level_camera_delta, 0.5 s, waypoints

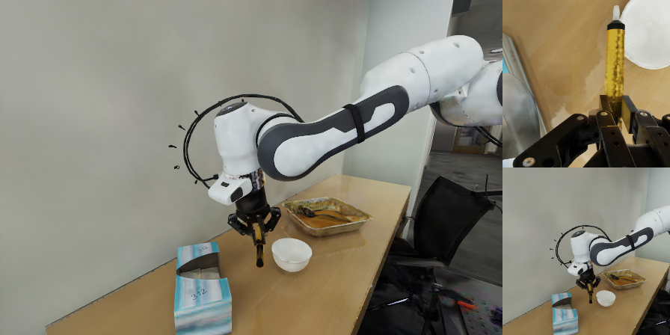R 23 314 506, 19 96 23, 98 -18 -3, 19. Camera 475, 0 23 97, 100 -1 0

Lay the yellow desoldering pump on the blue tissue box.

R412502418500421504481
